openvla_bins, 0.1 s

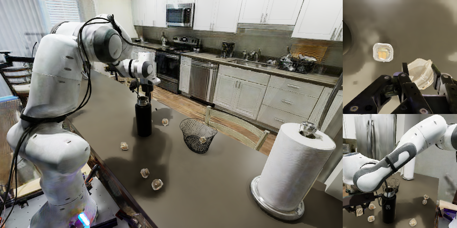R -149 -50 1108, 0 87 49, -11 -49 87, 36. Camera 594, 4 -87 -48

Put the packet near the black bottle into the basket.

127 128 128 128 128 129 106
